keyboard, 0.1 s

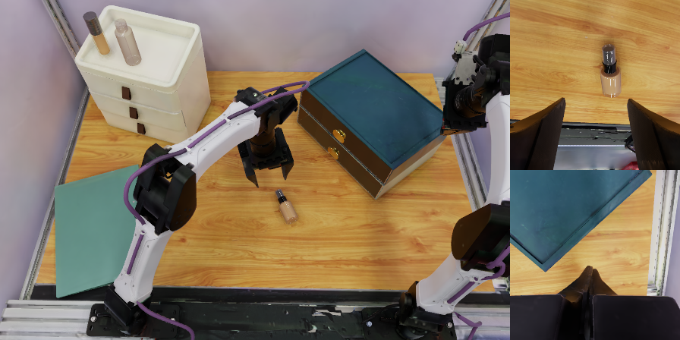R 408 693 511, 4 88 48, 100 0 -8, 0. L 34 848 479, 9 99 7, 96 -10 25, 63. Camera 960, 0 86 51, 100 0 0

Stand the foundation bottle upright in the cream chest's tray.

L> d8 f4 s2 k1 q1
